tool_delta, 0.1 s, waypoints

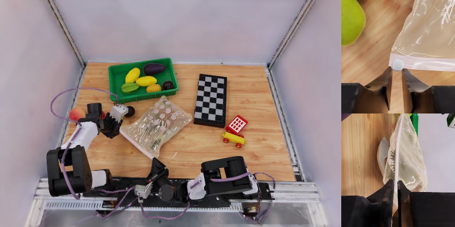R -69 889 281, -66 18 73, -1 -97 24, 4. L -255 909 435, 36 83 43, 78 -1 -63, 14. Camera 959, 0 86 51, 100 -1 0

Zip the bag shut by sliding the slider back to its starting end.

R496499500500499499496 L504497502498503504486
